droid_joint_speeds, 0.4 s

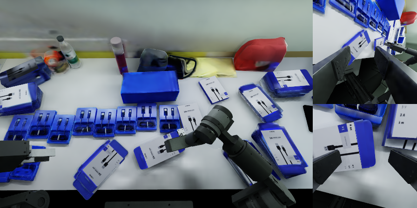R joints 154 -94 39 61 -139 96 33, 452 -152 54, 17 10 -98, 26 -96 -5, 86. L joints -128 -96 71 -122 -46 144 -45, 378 327 197, 20 -64 -75, 20 -72 67, 42. Camera 259 -46 800, 47 0 -89, -1 -100 0

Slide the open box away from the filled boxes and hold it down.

[-0.02, -0.05, 0.10, -0.05, -0.18, 0.13, 0.08, 0.00, 0.00, 0.00, 0.00, 0.00, 0.00, 0.00, 0.00, 0.53]
